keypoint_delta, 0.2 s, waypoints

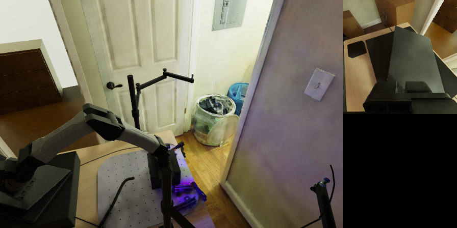R -559 680 360, -68 72 12, 17 -1 99, 0. Camera 771, 0 62 78, 100 0 0

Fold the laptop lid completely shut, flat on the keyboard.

R498553490501500502501500502
